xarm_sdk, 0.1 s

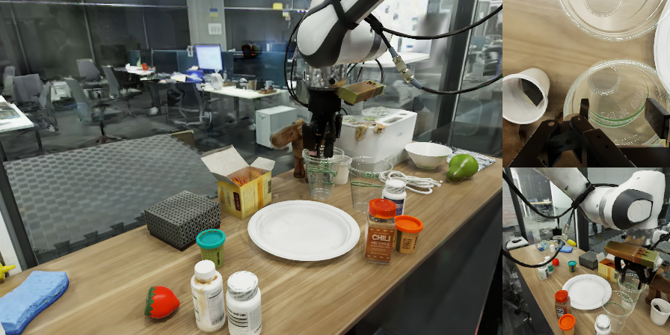R 663 -217 102, 0 0 -100, -2 100 0, 55. Camera 289 432 376, 63 -68 -37, -74 -67 -4
arm.set_servo_cartesian([663.1, -217.2, 101.8, 179.9, 0.2, -178.9])
arm.set_gripper_position(560)

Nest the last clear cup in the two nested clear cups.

arm.set_servo_cartesian([659.4, -217.3, 119.2, 179.9, 0.0, -179.2])
arm.set_gripper_position(562)
